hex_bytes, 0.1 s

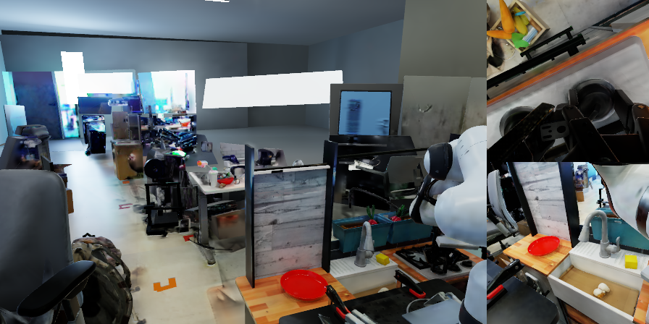R 808 717 1124, 0 100 -1, -99 0 14, 42. Camera 747, 0 23 97, 100 0 0

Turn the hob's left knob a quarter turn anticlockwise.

8017F88007FE7FF623FB8
